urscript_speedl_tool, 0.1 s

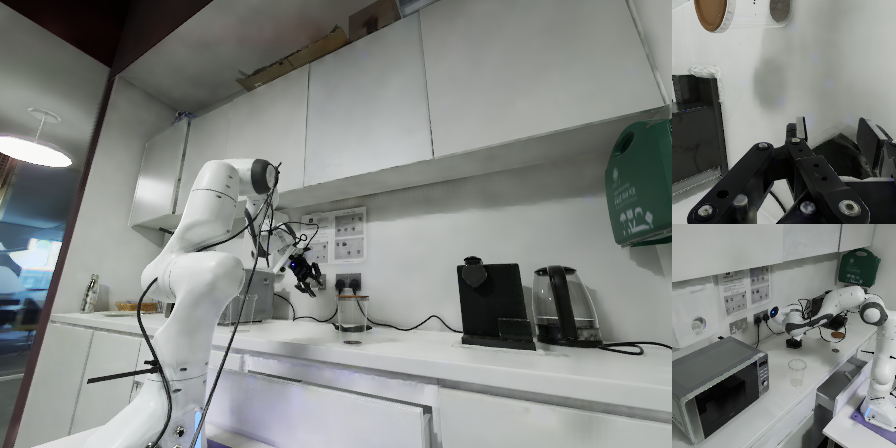R -75 -25 1075, 57 70 -44, -58 72 38, 44. Camera 530, 0 -26 96, 100 -2 0

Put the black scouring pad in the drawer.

speedl(in_tool([-0.089, 0.069, 0.011, 0.04, -0.07, -0.05]), a=5)
rq_move(127)
